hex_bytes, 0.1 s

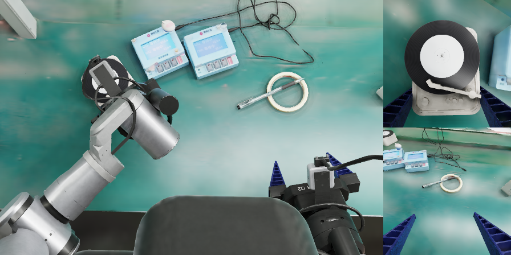R 222 1011 112, -12 58 81, 99 -2 16, 103. L -161 1126 268, -30 87 40, 81 0 59, 97. Camera 1152, 0 98 18, 100 0 0

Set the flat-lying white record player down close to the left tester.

8008008008008008000008187FF7CF8008008002F3
